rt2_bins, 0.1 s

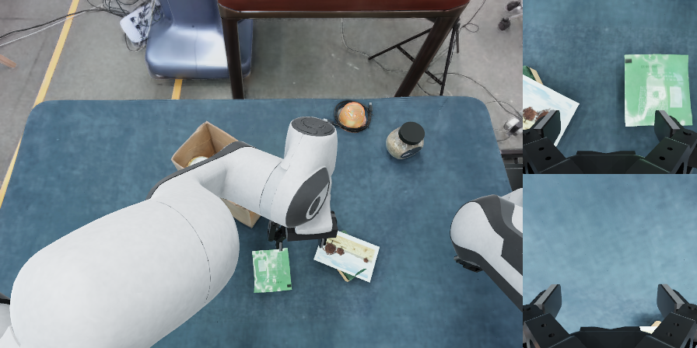R 397 -453 164, 1 0 -100, -93 38 -1, 85. L 391 -109 119, -39 -2 -92, -9 100 2, 85. Camera 247 -25 866, 39 1 -92, 1 -100 0

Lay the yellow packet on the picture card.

0 132 118 133 128 128 128 0 126 132 127 128 126 139 0
